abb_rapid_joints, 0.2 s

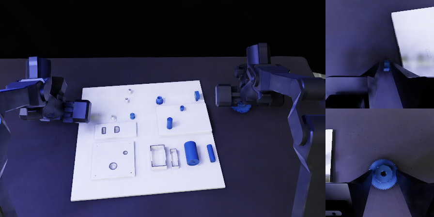R joints 0 119 80 -21 0 1, 495 -254 24, 50 -1 -86, -2 -100 0, 45. L joints 5 109 68 -19 5 9, 445 277 25, 48 -4 -87, -8 -100 0, 22. Camera -120 -2 713, 65 -1 -76, -1 -100 0
T_ROB_R: MoveAbsJ [-0.2,118.5,79.8,-21.2,0.2,0.5], vmax, fine, tool0;
T_ROB_R: g_MoveTo 44.7;
T_ROB_L: MoveAbsJ [5.3,109.4,67.5,-19.3,4.9,9.0], vmax, fine, tool0;
T_ROB_L: g_MoveTo 21.5;

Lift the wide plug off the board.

T_ROB_R: MoveAbsJ [-0.2,117.8,80.6,-23.0,0.2,0.6], vmax, fine, tool0;
T_ROB_R: g_MoveTo 44.4;
T_ROB_L: MoveAbsJ [5.2,108.5,68.5,-21.1,4.8,8.8], vmax, fine, tool0;
T_ROB_L: g_MoveTo 21.4;
